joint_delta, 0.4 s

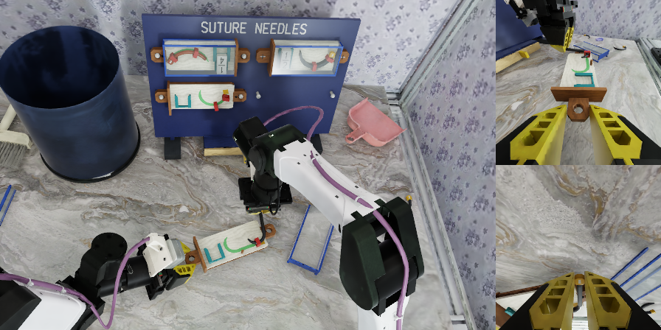R joints 27 120 97 -68 0 21, 351 -123 63, -2 -1 -100, 10 -99 1, 11. L joints -36 99 18 56 32 12, 242 31 52, 33 -87 -37, -93 -37 2, 28. Camera -1 2 841, 51 -11 -85, -4 -99 11

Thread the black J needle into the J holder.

R479417401534501812489 L501499499513499501486
